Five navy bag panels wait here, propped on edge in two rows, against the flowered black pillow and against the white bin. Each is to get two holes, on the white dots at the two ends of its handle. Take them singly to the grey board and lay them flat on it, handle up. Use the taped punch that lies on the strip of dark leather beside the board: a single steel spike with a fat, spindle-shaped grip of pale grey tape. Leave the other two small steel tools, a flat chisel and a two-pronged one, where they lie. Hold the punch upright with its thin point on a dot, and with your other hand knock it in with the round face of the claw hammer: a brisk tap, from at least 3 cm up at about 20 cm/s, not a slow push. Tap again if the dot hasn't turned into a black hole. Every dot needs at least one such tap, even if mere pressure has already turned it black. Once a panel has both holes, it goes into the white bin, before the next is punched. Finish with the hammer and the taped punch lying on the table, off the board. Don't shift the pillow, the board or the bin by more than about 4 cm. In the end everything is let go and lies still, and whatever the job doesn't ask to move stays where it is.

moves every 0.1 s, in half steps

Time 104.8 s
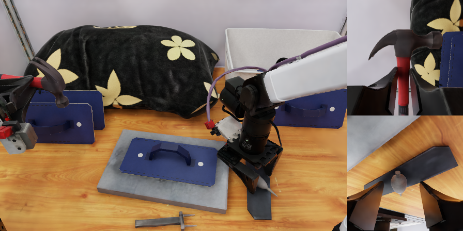C541 R548636343502600500573499568065 L426579368569501572501600498022

R490498500501498506500
R492498499
R492498499
R494498499
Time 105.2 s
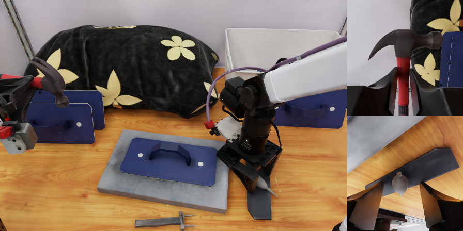C541 R547636343500600499573500568065 L426579368569501572501600498022

R496498501
R496496501
R498496502
R498496502
R498496502
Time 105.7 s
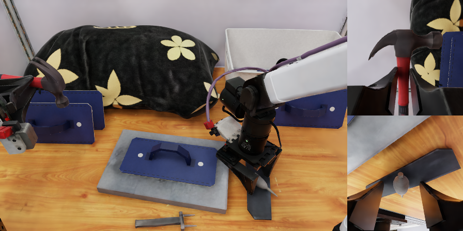C541 R547636343499600499573501568065 L426579368569501572501600498022

R498496502
hold
hold
hold
hold
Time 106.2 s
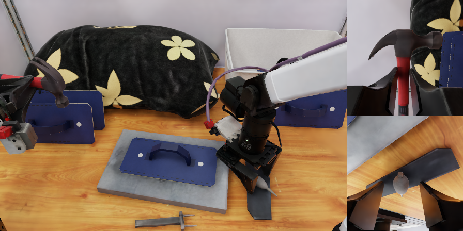C541 R547636343499600500573501568065 L426579368569501572501600498022

R500500500502502500460
R500500500502502500460
R500500500502502500460
R502500500500502500473
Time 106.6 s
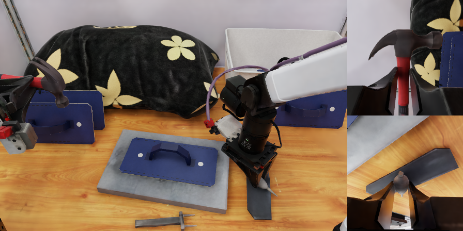C541 R546635343499600501573501568024 L426579368569501572501600498022

R502502500500502498476
R504502497500500498477
R502502498500500498477
R502490498501500504490 L506500499
R502478498504498509490 L512500498
R500450500512494520490 L528498497500504500490
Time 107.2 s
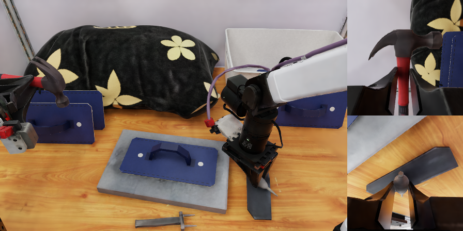C541 R546634343497600503573501568023 L426578368569501572501600498022

R498422500518488529490 L544498494
R498436498513488524490 L536502495
R493440495511484528490 L542504494498502498490
R486448490510480531490 L546508497495502497490
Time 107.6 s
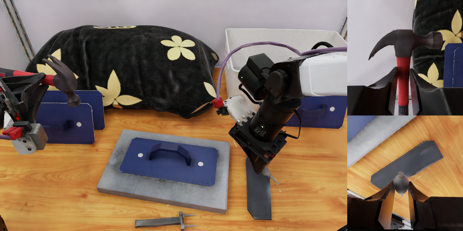C541 R546623345483597514570502571023 L434576367573500569500600500022

R477456494513478538490 L557510498
R467458498521478545490 L566510494493504497490
R456468504523476547490 L560512495494500499490
R447476512525474548490 L553512500494496499490
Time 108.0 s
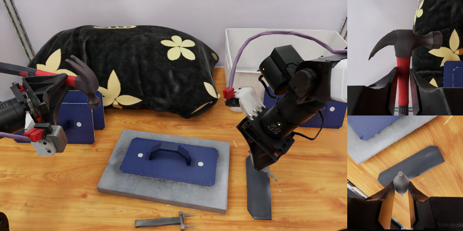C541 R543618343464591521565508576023 L446577365578501563500600499022

R441474523528474552490 L553508502496496499490
R440470527532474553490 L553502502
R439464532535474555490 L554494504502496500490
R437460532537474554490 L554490506504496499490
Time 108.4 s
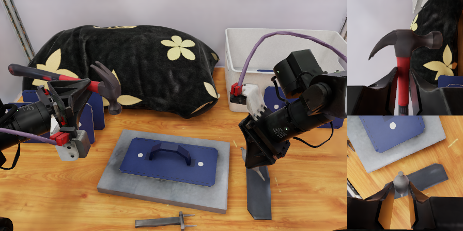C541 R538616344444578526556513582023 L458580363580505560499600494022

R437456532539474556490 L552484509506496499490
R437454532541474555490 L554468506511496496490
R439450532541474555490 L556450506517496495490
R437446534543474557490 L558434507521496492490
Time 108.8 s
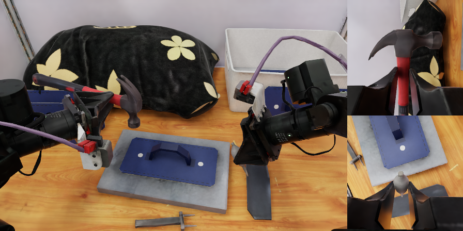C541 R531614346426560531547513587023 L468587361581514557493599486022

R439442534543474557490 L561422509524498487490
R441440531543476557490 L561410511528498485490
R440438529541476557490 L563408511527498483490
R442438529541476555490 L565410510527498481490
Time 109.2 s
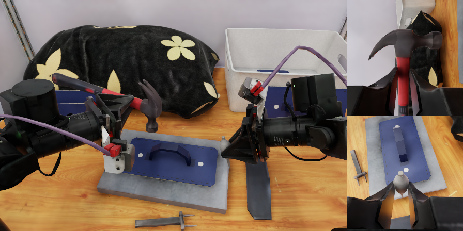C541 R524611349412536531537510592023 L479588360582517554489598486022

R444456529535478546490 L564416506527498479490
R448464526534482538490 L558420507526496477490
R457466522529486527490 L542420508524494477490
R461474518526488520490 L532416510524494475490
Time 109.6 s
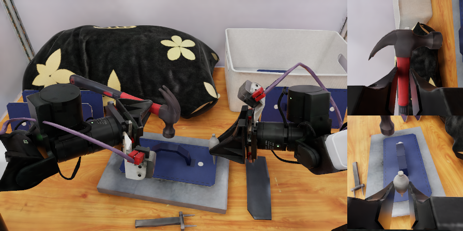C541 R518611352406519530532508595023 L487590359583518553486598487022

R466478516521492514490 L525410512525494473490
R472492511516494509490 L525412512525494473490
R477502508511496506490 L524416508523496473490
R481502510511498504490 L523418506522498476490
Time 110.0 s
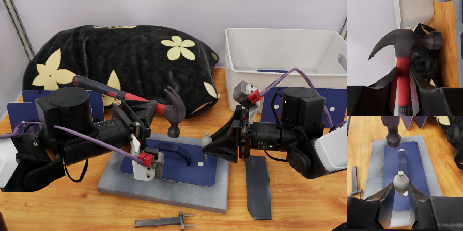C541 R515611352405515527528505596023 L490591359582517554487599489022

R484500513509498504490 L520414507522498474490
R486502513507500503490 L520414507522498474490
R486506513507500503490 L520416508520498474490
R486506511507500503490 L521418506520498476490
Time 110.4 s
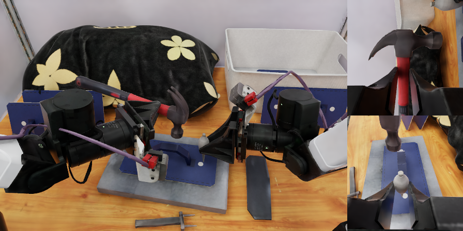C541 R513613353405514527528504596023 L491591359582516555487599490022

R488504510507500503490 L518418507520500476490
R492498510507500503490 L514416508520500476490
R494494509507500503490 L512418508520500474490
R495496507 L510418508520500474490
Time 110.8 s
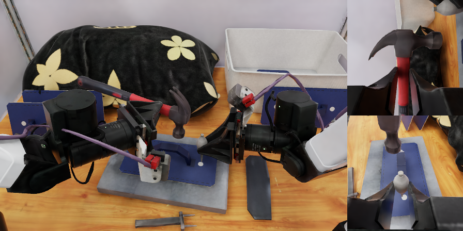C541 R512613353405513527528503596023 L492591359582516555488599490022

R495498507 L510418508518498476490
R495498507 L507422507518500476490
R495498505 L505434505515500481490
R497496505 L502452500512500486490
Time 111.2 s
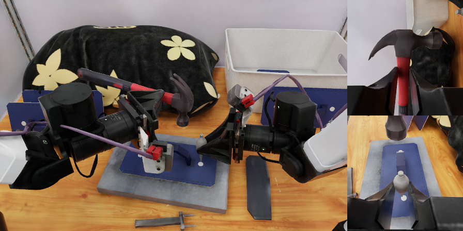C541 R512613354405513527528503596023 L494584360583507556495600496022

R499494504 L500472498506500491490
R499496504 L498484498503500495490
L500490498
L500496498
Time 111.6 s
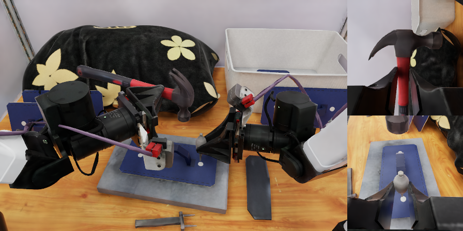C541 R512613354405512527528502596023 L494581360583503556497600498022

L500496498
hold
hold
hold
L500504498
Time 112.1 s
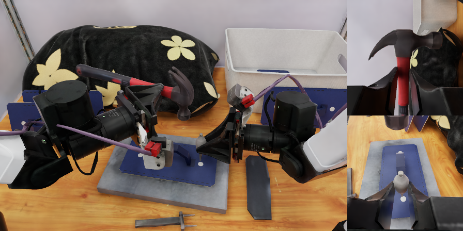C541 R512613354405512527528502596023 L494580360583502556498600498022

L500506500
L500506500
L500506500
L500506500
L500506500
R502504500 L506506499
R504508497 L512506498
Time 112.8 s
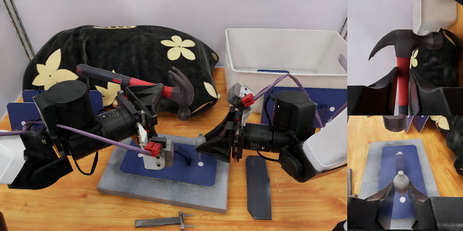C541 R512613354405512527528502596023 L494580360583502556498600498022

R506516497 L528508497
R506520497 L536510497
R505516495 L535512502
R505514493 L527512505
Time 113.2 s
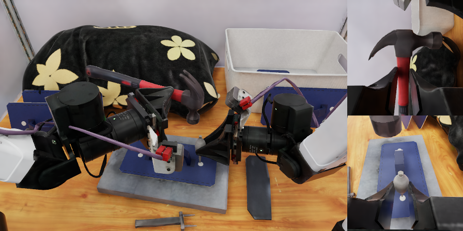C541 R512615355405513527528503596023 L499581358584504554497600498022

R505508493 L520506507
R506510491 L520500507502494498490
R506512489 L519500505
R506512489 L519500505
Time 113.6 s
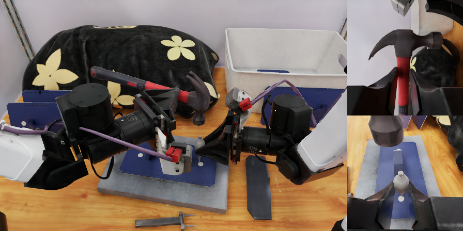C541 R512616355405512527528502596023 L502582358584504555497600498022

R508514486 L518502507
R508516486 L518504507
R508514486 L513504506
R508512486 L509504504
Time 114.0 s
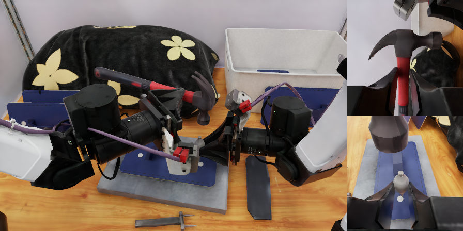C541 R511617355404511527528501596023 L504582358583504555497600498022

R507510484 L503502506
R507512484 L503502506
R507512484 L503502506
R508510486 L503502504
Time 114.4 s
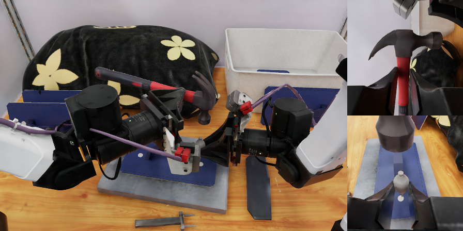C541 R512617355404511528528500596023 L504582358583503556497600498022

R506510489
R504510491
R502510491493500497490
R501510494493500497490
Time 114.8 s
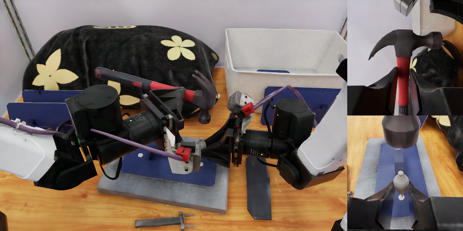C541 R512617354404510527528500596023 L504582358583503556498600498022

R501510494493500497490
R501510494493500497490
R501510494
R501510494
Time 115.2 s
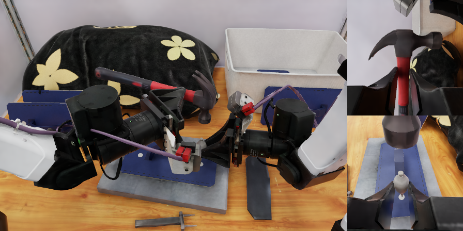C541 R512617354404511527527500596023 L505582358583503556498600498022

R501510496
R501510496
R501508496
R499508496
R500506498
R500506498 L500522498
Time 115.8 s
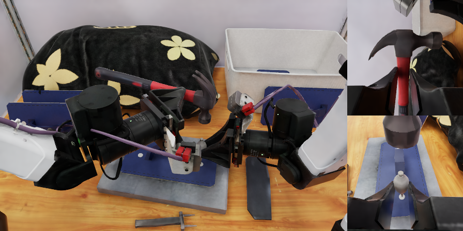C541 R512617354404511527527500596023 L505582358583503556498600498022

R502506498 L501540494
R500506498 L499568494
R500506498 L495592493
R500506498 L486606492
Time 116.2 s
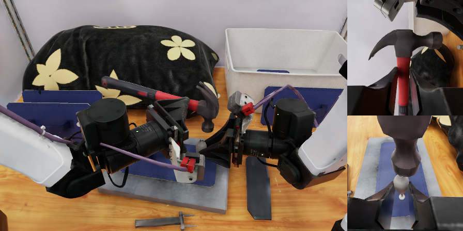C541 R512617354404511527527500596023 L507591359583504556497600498022

R500506498 L482546493
R500506498 L482478493
R500506498 L480454492
R500506498 L482452491
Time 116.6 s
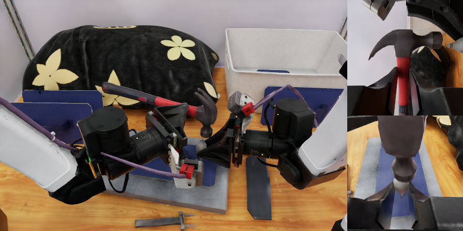C541 R512617354404511527528500596023 L506592358583502556498600499022

R500486498 L487436494
R500466498 L493428497
R500466498 L494448499497500507490
R499470504 L493470497497500505490
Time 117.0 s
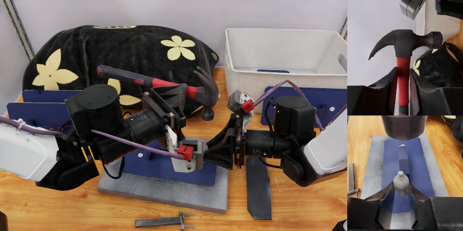C541 R513617352405516526528507596023 L505578358583498556502600501022

R494472513511500504490 L493504497495500507490
R493468520517500505490 L494528499492500514490
R493468520517500505490 L494524499494500511490
R493468520517500505490 L493514497497500507490
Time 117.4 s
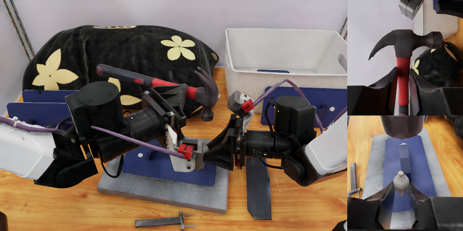C541 R513617351405516526528508596023 L505580358583502556498600499022

R493468520515500505490 L494504499
R493470520515500505490 L494496499
R495470519515500505490 L494494499
R495472517515500505490 L496496499
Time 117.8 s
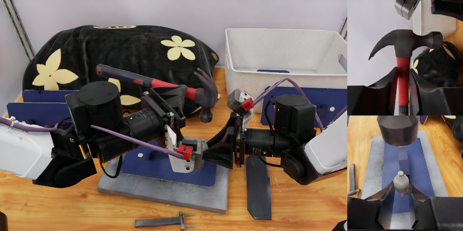C541 R513616352405515526528506596023 L505580358583503556498600498022

R496476513513500504490
R497484507509500502490 L498504498
R498492502 L498506498
L498506498
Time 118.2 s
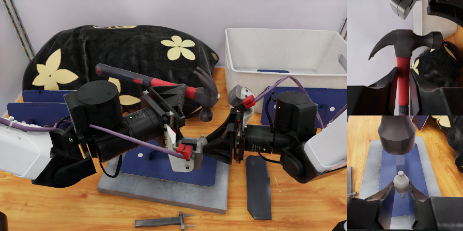C541 R513613354405512527528502596023 L505579358583502556498600499022

L498506500
L498506500
L498504498
hold
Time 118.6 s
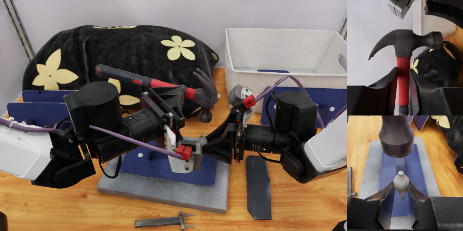C541 R513613354405512527528501596023 L505580358583503556497600498022

R497498493498506500490 L496500501
R492496487498512500490 L493496503
R481490475498526500490 L481494506500502498490
R472490460496538499490 L471490505500506498490
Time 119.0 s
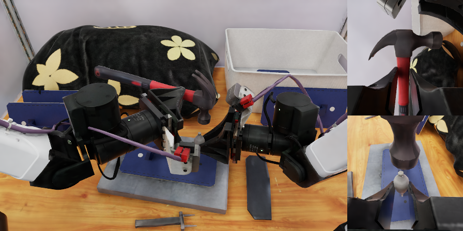C541 R510610351406511532532500595023 L503580358583503556497600498022

R464492468496552499490 L451488511502508498490
R459496489494562499490 L440490515500512500490
R459518518489574496490 L431502513498516502490
R463536540485580495490 L429514511495520507490
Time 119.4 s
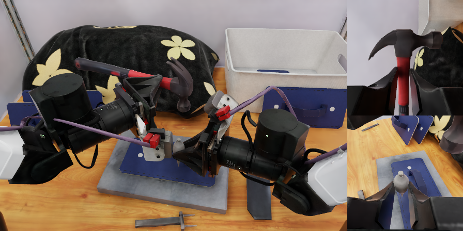C541 R498606343412509547547499588023 L491576362583498556502600501022

R487534549489568494490 L459522499493520507490
R483516560495568497490 L465530496492524510490
R474498558500570502490 L465534496492526510490
R450494550502572502490 L453542499491528508490
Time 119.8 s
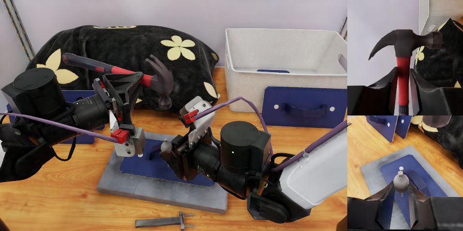C541 R490609348428514568569499573023 L481576365585498552501600502022

R440498540500570502490 L440540505491522508490
R457506551500570500490 L453536499491524506490
R473518554500566498490 L470530489493526503490
R494530546497552493490 L487524484493524503490
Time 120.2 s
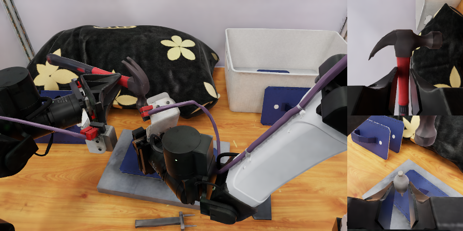C541 R478606353448509585585501552023 L471579368587500549500600500022

R505540540496538491490 L495524485494522503490
R510540533496528491490 L497522486494518501490
R504538532496520491490 L495522493494514501490
R501538528496514491490 L495526497490510502490
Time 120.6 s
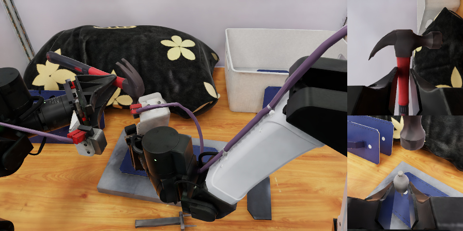C541 R476608357457510590590501543023 L469578366590498544501600503022

R500536524496512491490 L498528498489510504490
R504534522496510491490 L500532500487508505490
R506536521496510491490 L498534502487506505490
R506536521496510491490 L497534505486506503490
